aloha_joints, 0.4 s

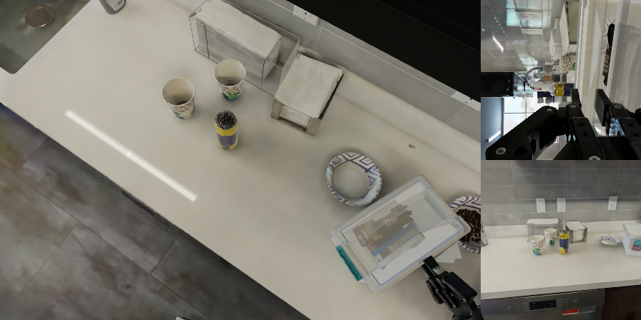R joints -40 35 -20 -111 79 75 120, 484 -276 154, 63 77 -8, -5 -6 -100, 22. Camera 298 95 959, 31 11 -94, 35 -94 1
[-0.702, 0.610, -0.346, -1.939, 1.383, 1.307, 2.097, 0.25]

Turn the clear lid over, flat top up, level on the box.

[-0.743, 0.632, -0.352, -1.901, 1.349, 1.269, 2.100, 0.27]
